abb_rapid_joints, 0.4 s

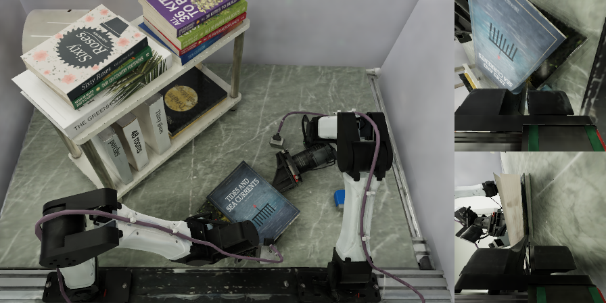R joints 3 132 76 -72 -62 -48, 253 -156 26, -32 88 -37, 24 -30 -92, 0. L joints -80 100 47 -1 -24 33, 147 -45 29, 49 -47 -73, -80 9 -59, 0. Camera -180 6 957, 52 -4 -86, -1 -100 4
T_ROB_R: MoveAbsJ [2.6,132.2,76.2,-71.7,-61.9,-48.4], vmax, fine, tool0;
T_ROB_R: g_MoveTo 0.0;
T_ROB_L: MoveAbsJ [-79.5,99.9,47.3,-0.9,-23.6,33.1], vmax, fine, tool0;
T_ROB_L: g_MoveTo 0.0;

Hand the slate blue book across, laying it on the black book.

T_ROB_R: MoveAbsJ [2.7,131.4,76.4,-73.1,-61.5,-48.3], vmax, fine, tool0;
T_ROB_L: MoveAbsJ [-79.4,99.7,47.7,-1.3,-23.7,32.7], vmax, fine, tool0;
